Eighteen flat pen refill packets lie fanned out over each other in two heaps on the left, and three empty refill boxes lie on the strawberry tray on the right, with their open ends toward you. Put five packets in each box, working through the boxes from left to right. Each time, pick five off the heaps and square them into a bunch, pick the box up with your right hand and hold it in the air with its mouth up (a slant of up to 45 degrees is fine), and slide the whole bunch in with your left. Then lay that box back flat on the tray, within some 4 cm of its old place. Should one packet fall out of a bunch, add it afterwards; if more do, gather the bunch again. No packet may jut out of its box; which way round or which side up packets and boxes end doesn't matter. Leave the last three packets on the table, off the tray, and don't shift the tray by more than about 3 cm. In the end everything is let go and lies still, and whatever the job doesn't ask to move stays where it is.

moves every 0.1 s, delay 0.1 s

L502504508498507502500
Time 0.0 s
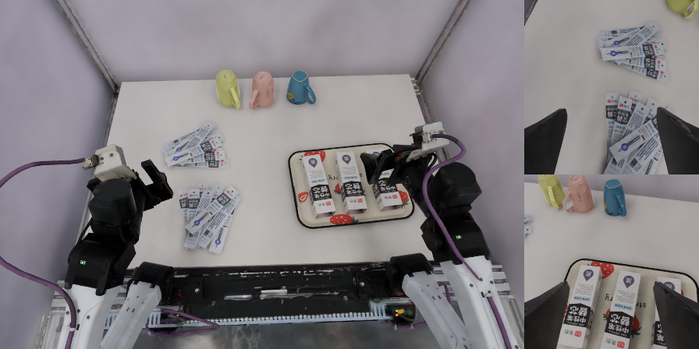C563 R565659349467517593594512532083 L428663331480540590594481529083

L505508517495515504500
L508511526494521506500
L514512533493527508500
L521510536495532508500
L521507538497533508500
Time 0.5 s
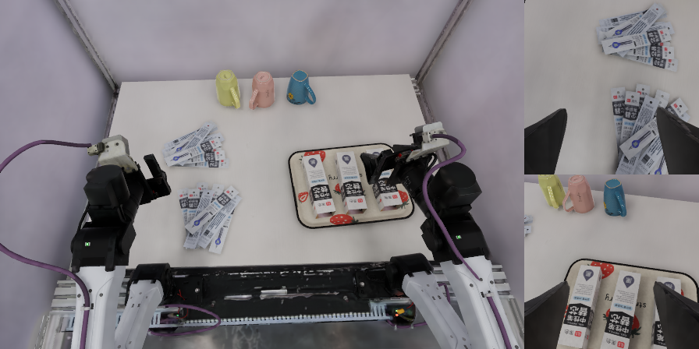C563 R565659349467517593594512532083 L427670338493552585598489515083

L519504540500533507500
L517500543502532507500
L518495546503532507500
L518492549504532507500
L517493550505531507500
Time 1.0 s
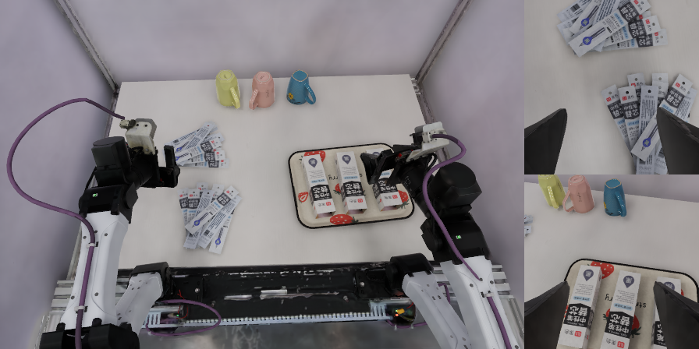C563 R565659349467517593594512532083 L432680353518564575598493482083

L516496550504530507500
L515498549504530507500
L515499548503530507500
L515501545502530506500
L516503540500531506500
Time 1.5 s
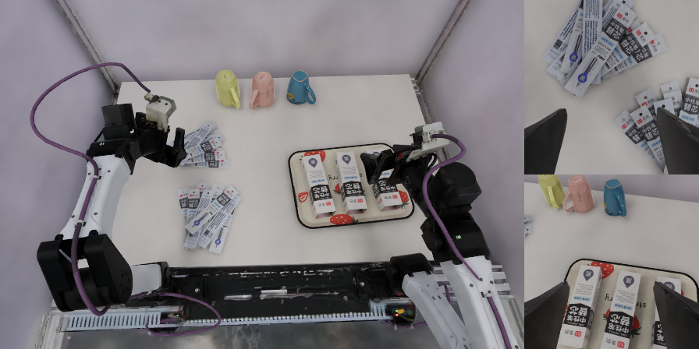C563 R565659349467517593594512532083 L434684372534570563588499453083

L518505534497531506500
L519506528496530505500
L516504515496524503500
L514504509496522503500
L513502506495520502500
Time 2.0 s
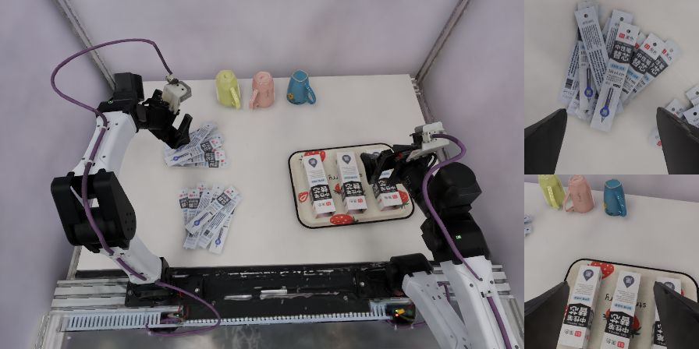C563 R565659349467517593594512532083 L436688385544576548572502431083

L514501509496520502500
L513501505496516500500
L513502499495515500500
L512500498496513499500
L512498501497513499500
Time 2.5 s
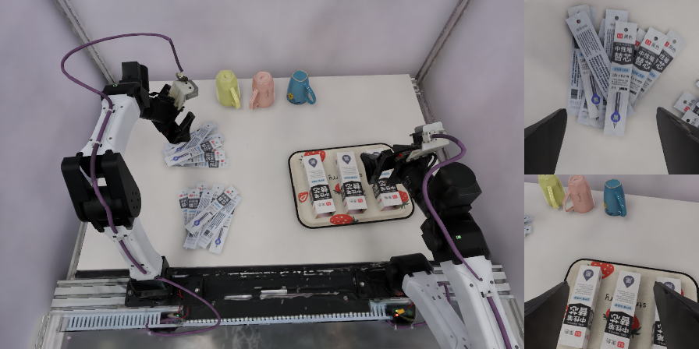C563 R565659349467517593594512532083 L437690390547580537560502420083

L512500501496512499500
L512500501496512499500
L512500501496512499500
L512499498496510498500
L511498495497507498500
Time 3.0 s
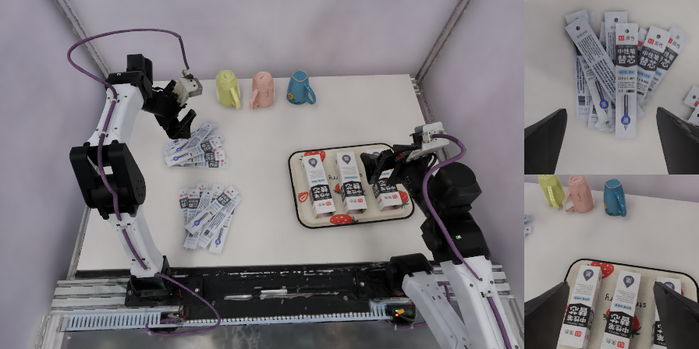C563 R565659349467517593594512532083 L438691394548582530551502414083

L510497493497505497500
L510495493498504497500
L509495494499503497500
L509495496499503497500
L508495497500503497500
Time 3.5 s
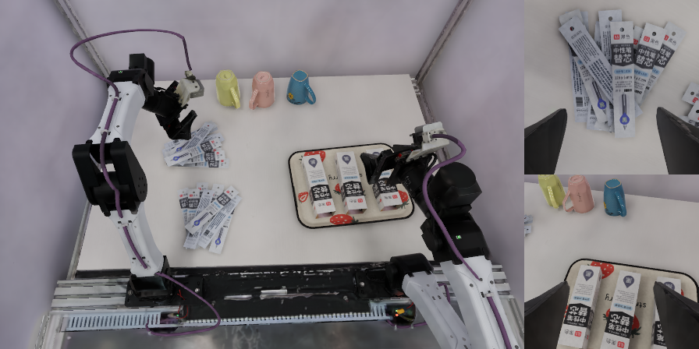C563 R565659349467517593594512532083 L439692393549583527549500413083

L506495498500502497500
L504497499
L501499499
hold
hold
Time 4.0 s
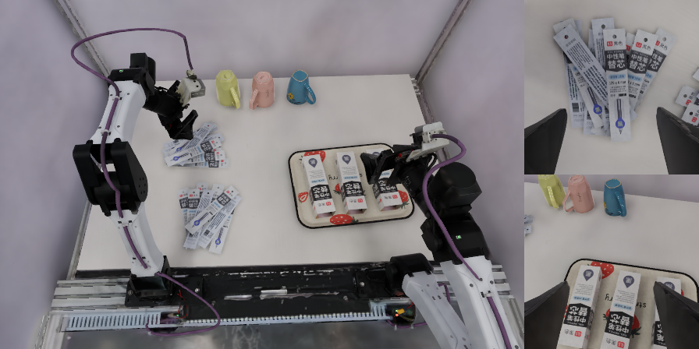C563 R565659349467517593594512532083 L441691392552581526547498412083

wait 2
L499508499499499504500
L498516498498499507500
L498527494497498510464
L497537491497497513464
L495544489497496515473
L493539493499496515500
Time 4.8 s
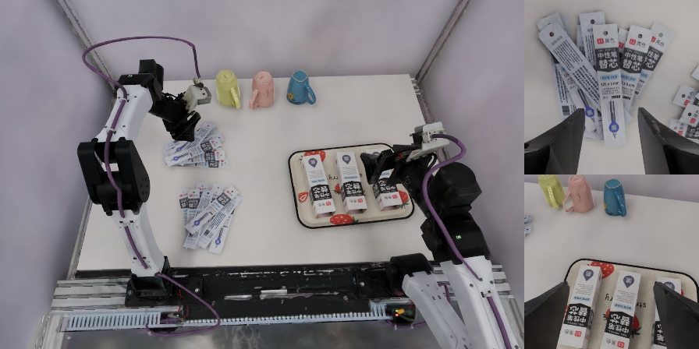C563 R565659349467517593594512532083 L443701388547586520546495411047

L492523500502496512500
L492517505504495511500
L492515506504495511500
L493518503502495511500
L494515502501496510500
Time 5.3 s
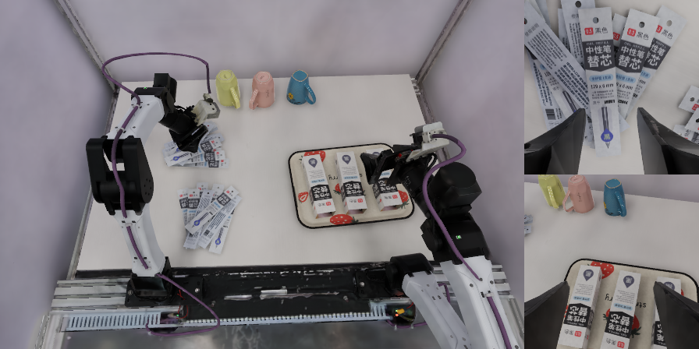C563 R565659349467517593594512532083 L443709387538591519547499412047

L493514504501496508500
L492515504500496508500
L493518503499496507500
L494520503499496507500
L495520503499496507500
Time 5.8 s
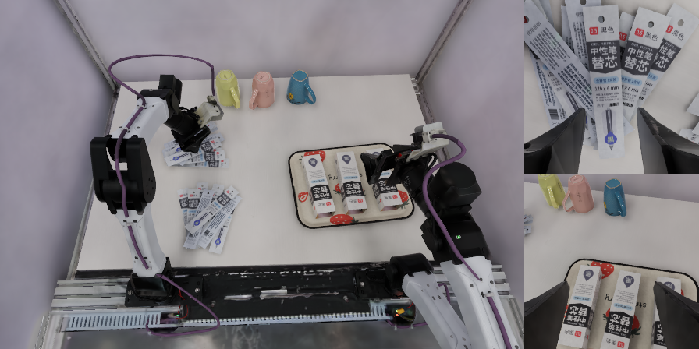C563 R565659349467517593594512532083 L443711389533592520548502412047

L494518503499496507500
L494515502499496506500
L494513501499497505500
L494510501500497505500
L494508501500497504500
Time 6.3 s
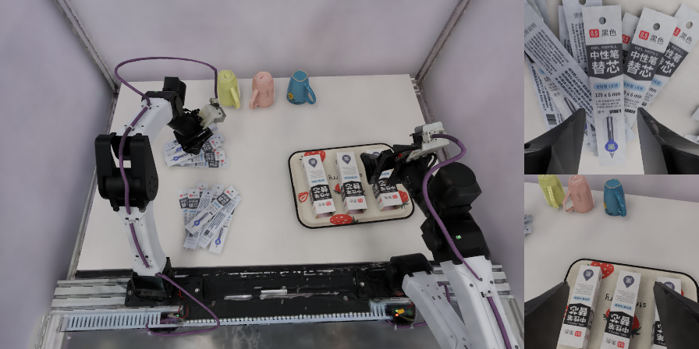C563 R565659349467517593594512532083 L443714389531593520548502413047

L494508501500497504500
L495508500500497504500
L495508500499498504500
L497508499499498503500
L498505499
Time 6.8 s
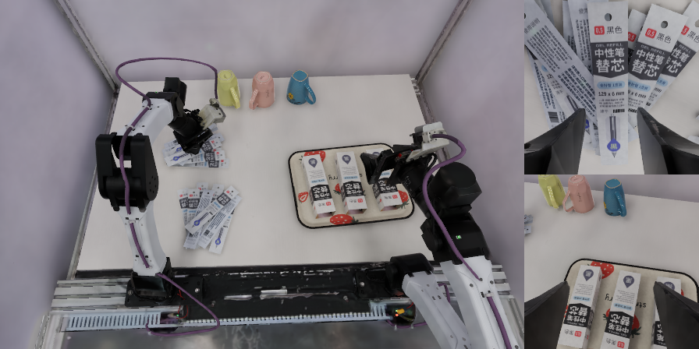C563 R565659349467517593594512532083 L442715390527594520550504413047

L499502499
hold
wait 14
L500502500
L500505501502500500500
L500507501
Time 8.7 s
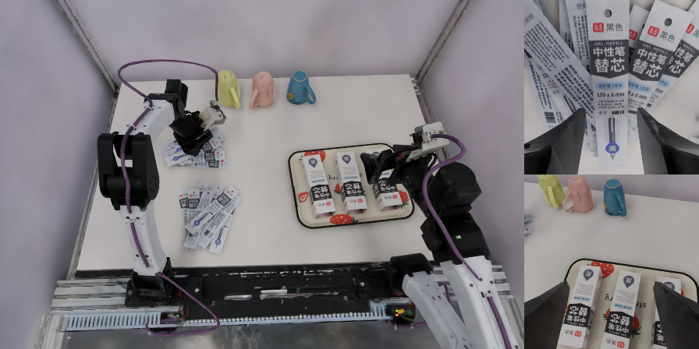C563 R565659349467517593594512532083 L442717389526595520551504414047

L500507503
L500505506504500500500
L500503507504500500500
L500504506
L500501506
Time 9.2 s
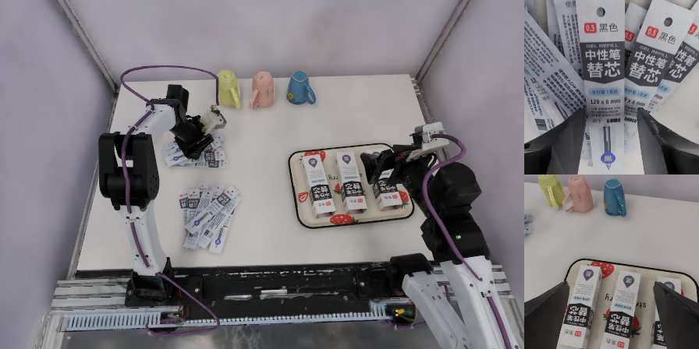C563 R565659349467517593594512532083 L442720388526594520551504414047

L500500506
L500500504
L500500503
L500501502
L500500502
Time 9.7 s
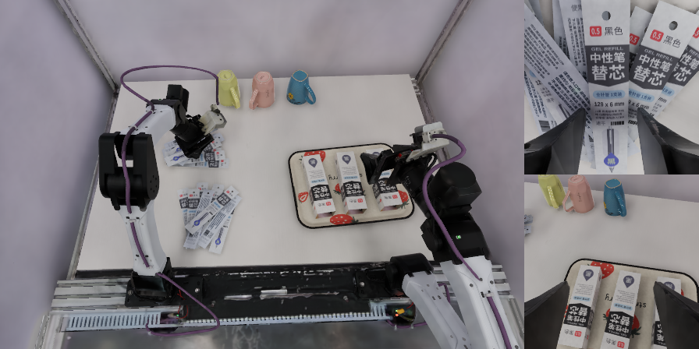C563 R565659349467517593594512532083 L442720389526594522551506414047

hold
L500500500500500501482
L499500500500500501482
L499500500500500501486
L499500500500500501495
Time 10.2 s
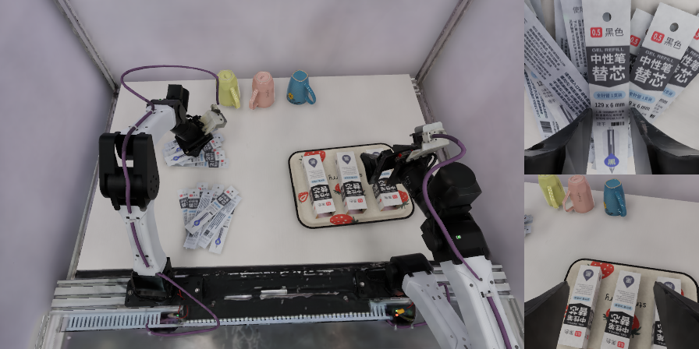C563 R565659349467517593594512532083 L442720390526594522551506414034

L499500500500500501495
L499500500500500500495
L499500500500500500505
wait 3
L499481500
L499462500
L508458492499495500500
L517457485500490499500
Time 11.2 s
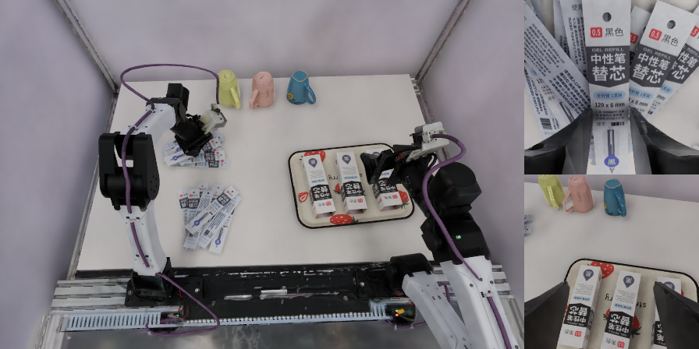C563 R565659349467517593594512532083 L442716390526594522551506414034

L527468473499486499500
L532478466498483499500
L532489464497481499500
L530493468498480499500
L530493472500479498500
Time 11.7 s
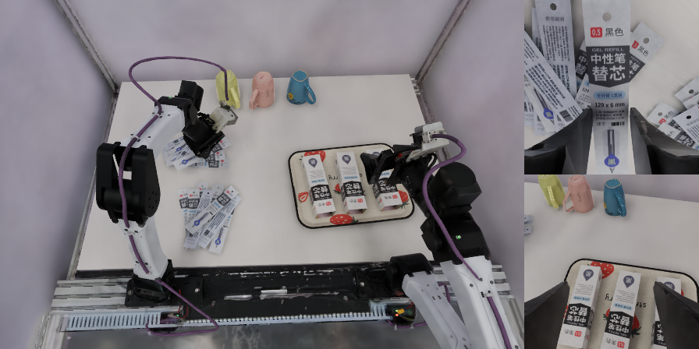C563 R565659349467517593594512532083 L454709378522595522562503422034

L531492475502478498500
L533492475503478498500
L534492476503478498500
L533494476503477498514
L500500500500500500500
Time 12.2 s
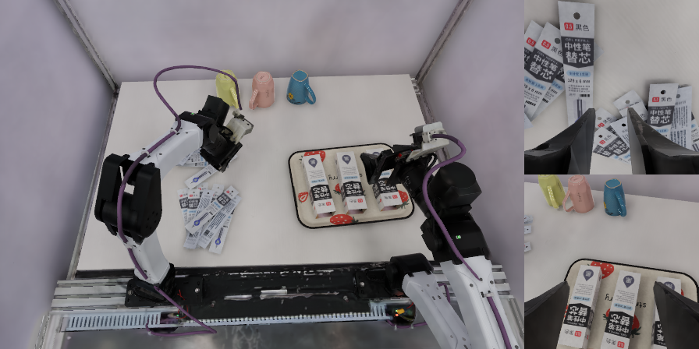C563 R565659349467517593594512532083 L468709366518595525576503435032

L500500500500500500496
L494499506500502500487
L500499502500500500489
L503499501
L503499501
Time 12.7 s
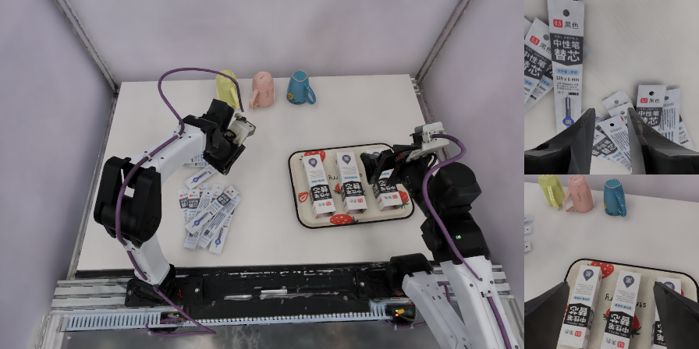C563 R565659349467517593594512532083 L467709366518595525577503436029

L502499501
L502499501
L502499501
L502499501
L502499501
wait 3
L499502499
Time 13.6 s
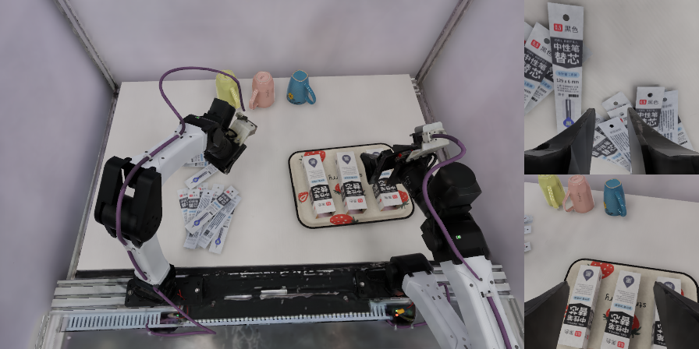C563 R565659349467517593594512532083 L468709366518595526576503436029

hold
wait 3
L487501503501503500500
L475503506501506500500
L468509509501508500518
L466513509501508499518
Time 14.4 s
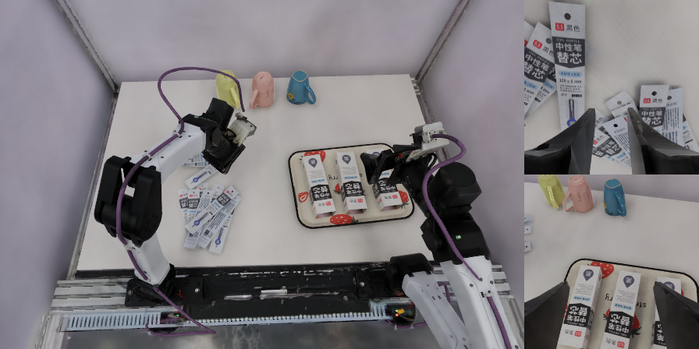C563 R565659349467517593594512532083 L464709368518595525574504433033

L472516506501509499513
L484514504502508498500
L491514505502508498500
L494515505502506498500
L495516505502505498500
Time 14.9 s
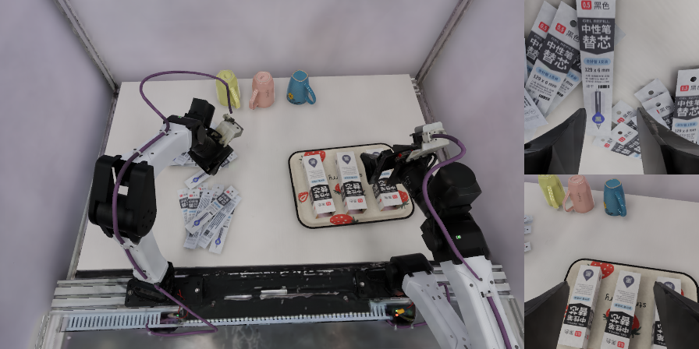C563 R565659349467517593594512532083 L456713370520595524569504428047

L494517503501504499500
L495516503501504499500
L495515504501503498500
L495514504501503498500
L495512502
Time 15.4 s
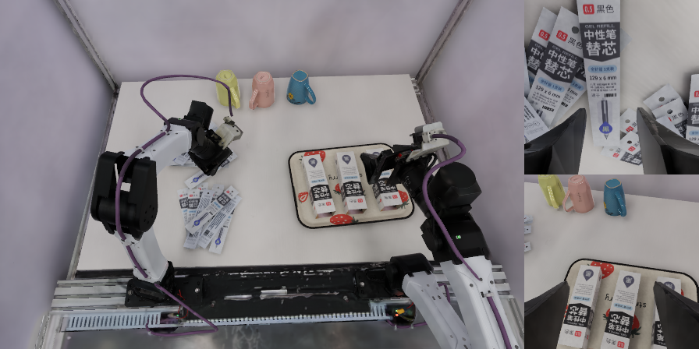C563 R565659349467517593594512532083 L455716371521595524566505425047

L496510501
L498508499
L498507499
L498507498
L498507498
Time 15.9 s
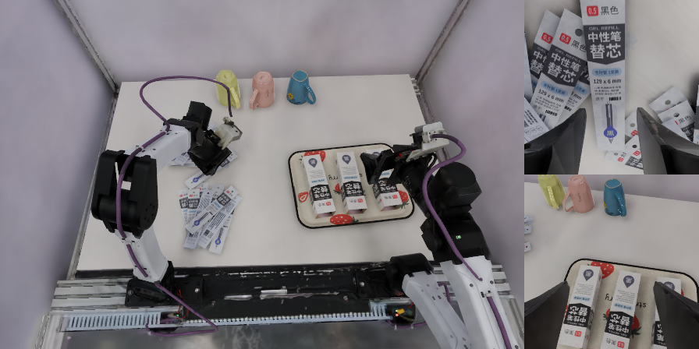C563 R565659349467517593594512532083 L455717372521594525565505424047

L498506498
L499503500
hold
hold
hold
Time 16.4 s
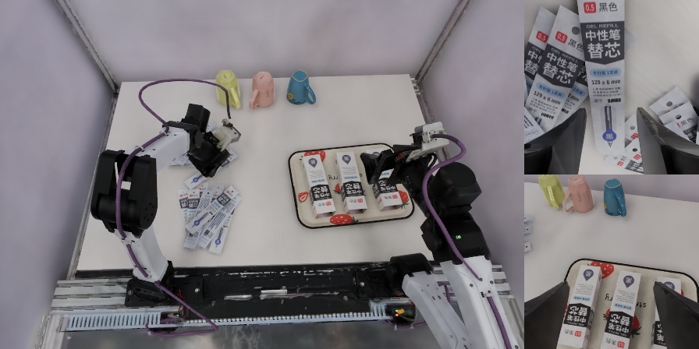C563 R565659349467517593594512532083 L454719371523594525565504424047

hold
hold
L496500500499499500506
L493500500498498499506
L494501500498499499505
L496501500
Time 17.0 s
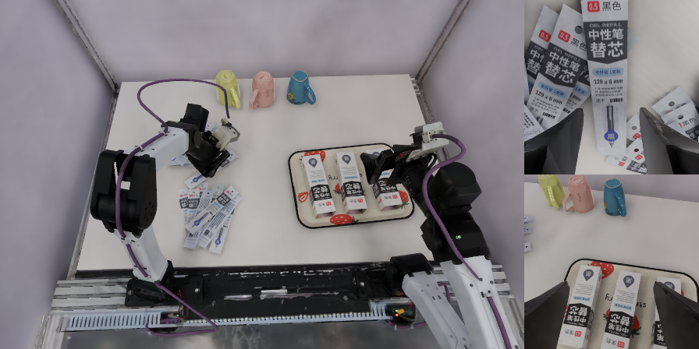C563 R565659349467517593594512532083 L453719372523594525566503425052

L500501499
L501501499
L501502499
L501504499
L501506499
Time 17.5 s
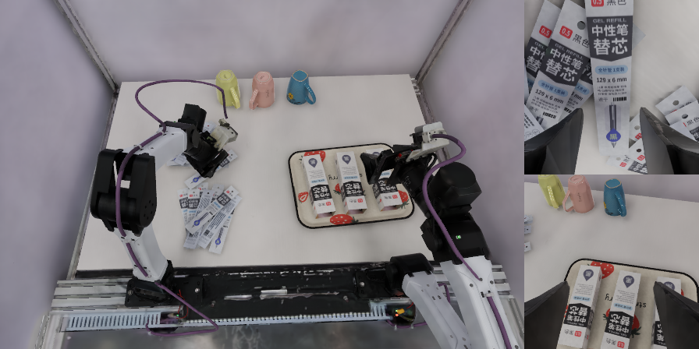C563 R565659349467517593594512532083 L452720372523594524566503425052

L501508499
L501508500
L501507501
L501504502
L501502501
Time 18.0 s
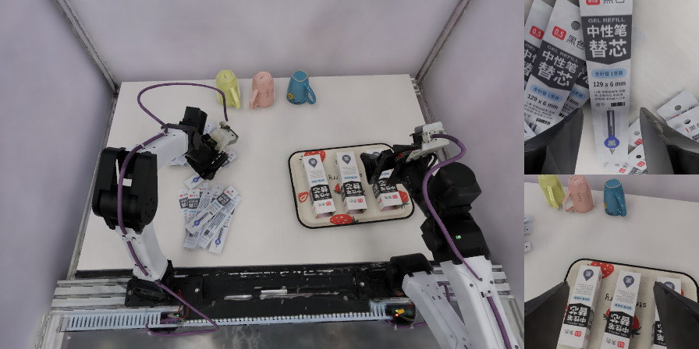C563 R565659349467517593594512532083 L452723371523595523566502425052

hold
hold
L501499500500500500476
L501499500500500500476
L501499500500500500482
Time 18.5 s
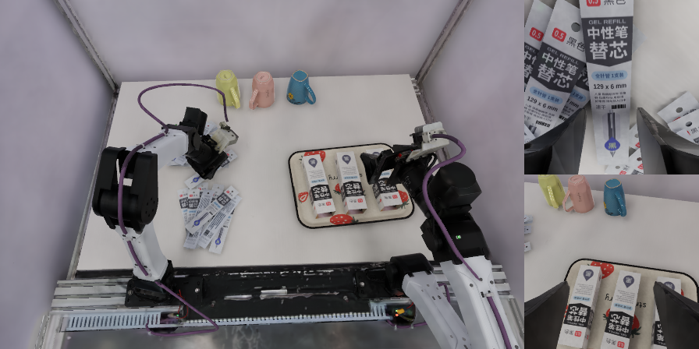C563 R565659349467517593594512532083 L452723371523594523566502425034

L501499500500500500495
L501499500500500500495
L501499500500500500495
L501480500500500500505
L500461501
L508457494500495499500
L516455490501490499500
L524465479501486499500
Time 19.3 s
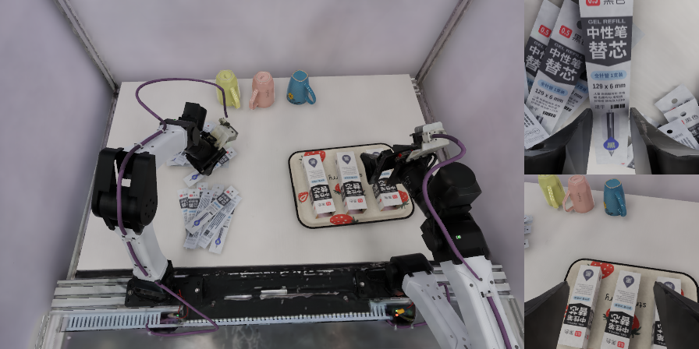C563 R565659349467517593594512532083 L453717371523594524568501427034

L529475473500484500500
L530485470499481501500
L527491468498479501500
L527493469499478502500
L529492471501478501500
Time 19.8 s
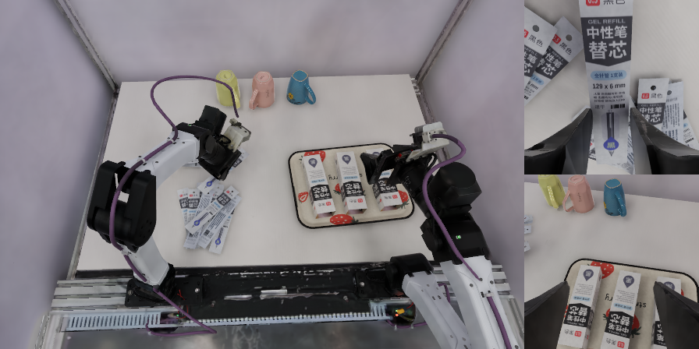C563 R565659349467517593594512532083 L467712361521595524578499437034

L530492472502477501500
L530493474503477501500
L530495477504476500500
L529497478504476500500
L528500480505476500500
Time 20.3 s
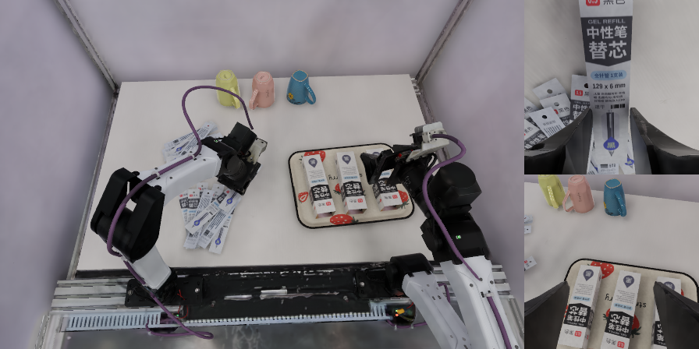C563 R565659349467517593594512532083 L481713348515596525588498453034

L526501483505476500500
L517500491505480500500
L512506494504482500500
L508511498504483501500
L507515498504484502500
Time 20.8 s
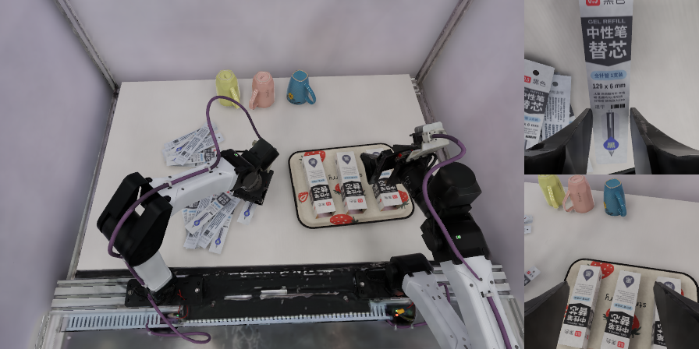C563 R565659349467517593594512532083 L489714342511595529595498470034

L506513498503488502500
L503511502504491502500
L501509506504493501500
L501510507504495501500
L501511506504497502500
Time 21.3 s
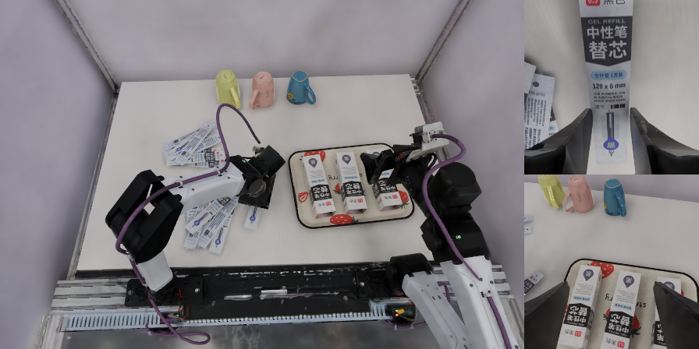C563 R565659349467517593594512532083 L492719341509595529597498478034

L501510506504497502500
L501509506504498502500
L501508506504498502500
L500505505504498502500
L499503504504498502500
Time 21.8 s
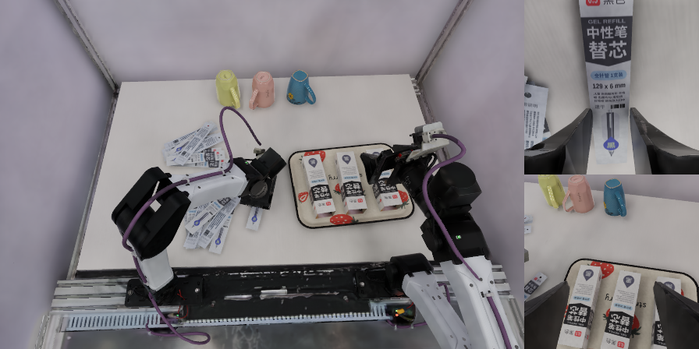C563 R565659349467517593594512532083 L493722341509595529598498478034

L498501503504498502500
L498501503504498502500
L498500503504498502500
L498500504504498502500
L498500504503498502500
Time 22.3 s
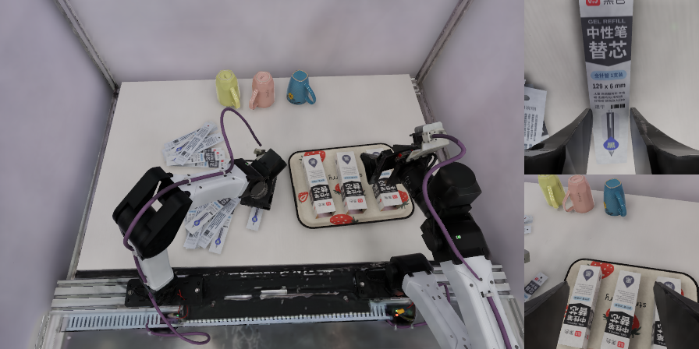C563 R565659349467517593594512532083 L493722341508595530598499479034

L498499503502498502500
L499500502
hold
hold
hold
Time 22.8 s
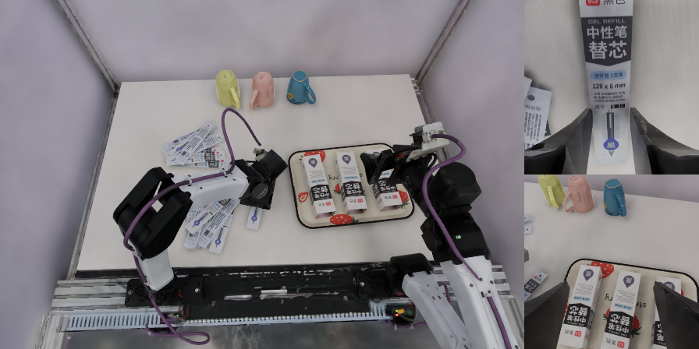C563 R565659349467517593594512532083 L492722342506594533598501481034

hold
hold
hold
L501498500
L501498500
L501498500500501499515
